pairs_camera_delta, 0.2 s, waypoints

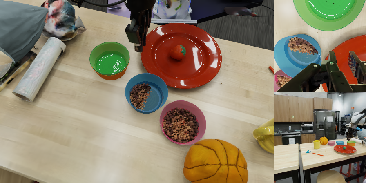R 8 -129 549, 1 65 76, 34 -71 61, 26. Camera 540, 0 -45 -89

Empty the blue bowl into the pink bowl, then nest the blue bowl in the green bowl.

position x=+3 y=+35 z=-8 rotation rx=-1.7 ry=-9.5 rz=-22.3 grip=-1
